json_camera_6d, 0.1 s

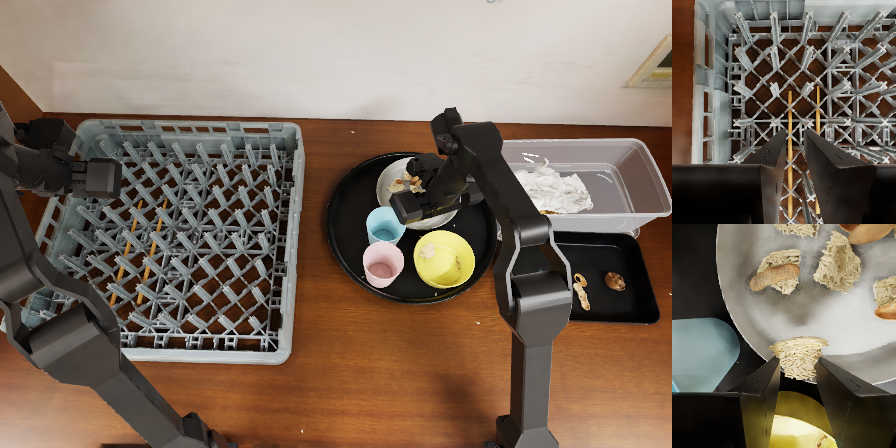R 184 -17 850, -18 46 87, 91 -26 33, 24. L -434 -67 712, 0 7 100, 100 3 -1, 13. Camera 805, -1 -44 -90
{"right": {"position": [0.184, -0.017, 0.850], "rotation": [-0.374, -0.847, 0.377, 0.910, -0.257, 0.325], "gripper": 0.024}, "left": {"position": [-0.434, -0.067, 0.712], "rotation": [0.032, -0.997, 0.066, 0.999, 0.031, -0.007], "gripper": 0.013}}

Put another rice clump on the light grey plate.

{"right": {"position": [0.176, -0.024, 0.876], "rotation": [-0.505, -0.802, 0.319, 0.841, -0.374, 0.392], "gripper": 0.021}, "left": {"position": [-0.434, -0.067, 0.712], "rotation": [0.033, -0.997, 0.068, 0.999, 0.032, -0.007], "gripper": 0.013}}
